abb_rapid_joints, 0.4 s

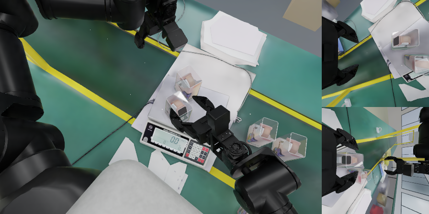R joints -68 -32 86 -112 -63 23 5, 368 196 256, 11 90 -42, 99 -11 1, 83. L joints -111 77 -113 -112 -10 31 -89, 430 447 273, 1 21 -98, -99 11 1, 84. Camera 154 34 884, 22 29 -93, 80 -61 0
T_ROB_R: MoveAbsJ [-67.9,-31.9,86.2,-112.4,-62.7,22.8,4.8], vmax, fine, tool0;
T_ROB_R: g_MoveTo 82.7;
T_ROB_L: MoveAbsJ [-111.2,77.0,-113.1,-112.0,-10.0,30.6,-88.8], vmax, fine, tool0;
T_ROB_L: g_MoveTo 83.8;

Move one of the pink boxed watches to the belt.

T_ROB_R: MoveAbsJ [-65.5,-30.2,88.0,-109.0,-59.7,20.2,5.5], vmax, fine, tool0;
T_ROB_R: g_MoveTo 82.6;
T_ROB_L: g_MoveTo 82.7;
